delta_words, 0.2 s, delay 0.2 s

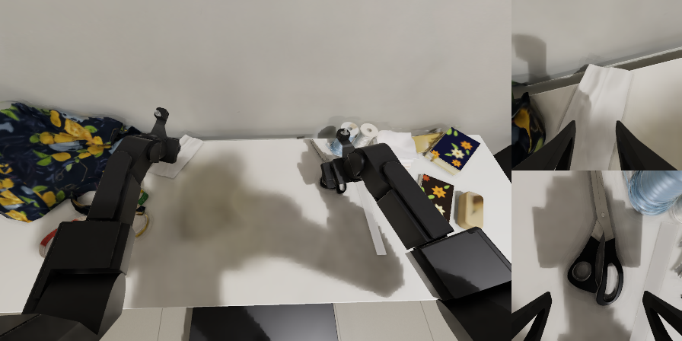R 240 580 316, -6 96 27, 97 0 23, 93. L -260 565 410, 8 78 62, 97 7 -21, 40. Base. Camera 642, -1 87 50, 100 1 0

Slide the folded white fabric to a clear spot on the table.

R left 8 up 17 near 16 tipaway 7 ccw 1 tipleft 3 open 1 L left 3 down 22 away 4 tipnear 7 cw 2 tipright 1 close 1 B500500499
